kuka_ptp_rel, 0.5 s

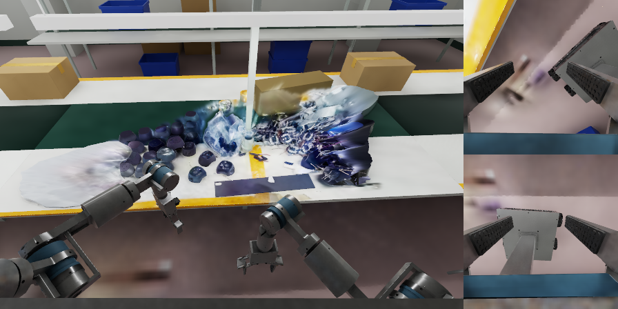R joints 127 -93 -131 -64 22 95 34, 330 -99 55, -1 0 -100, 7 -100 0, 93. L joints -121 -93 134 -56 -20 80 9, 509 243 64, 0 -1 -100, -72 -69 0, 92. Torso joints 193. Base. Camera 52 -1 933, 71 0 -70, 0 -100 0

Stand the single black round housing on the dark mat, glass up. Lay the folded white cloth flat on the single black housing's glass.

SET_base({forward 23.2, left -7.1, turn_left 0.14})
